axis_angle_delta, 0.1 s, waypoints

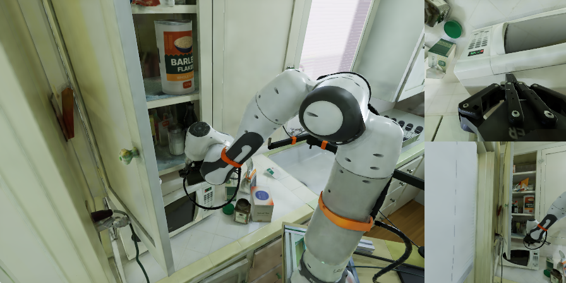R 503 -249 291, 22 -32 -92, 82 58 -1, 0. Camera 234 466 940, 21 -83 -51, -97 -24 0

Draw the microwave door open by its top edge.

position: -0.3 0.2 -0.6; rotation: 0.71 -0.69 0.13 0.3
